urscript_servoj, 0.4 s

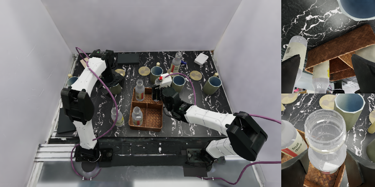R joints 46 84 42 23 26 9, 346 -48 150, 91 30 -29, 32 -95 1, 59. L joints -14 112 106 -85 -1 -63, 332 199 144, -2 0 -100, 76 -65 -2, 90. Camera -98 44 853, 50 1 -86, 1 -100 -1
servoj([0.8093, 1.4694, 0.7395, 0.3990, 0.4498, 0.1515]) # right
rq_move(90) # right
servoj([-0.2357, 1.9509, 1.8432, -1.4820, -0.0148, -1.0940]) # left
rq_move(1) # left

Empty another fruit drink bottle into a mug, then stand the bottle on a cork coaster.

servoj([0.8011, 1.3458, 0.9801, 0.0545, 0.4527, 0.1564]) # right
rq_move(204) # right
rq_move(0) # left
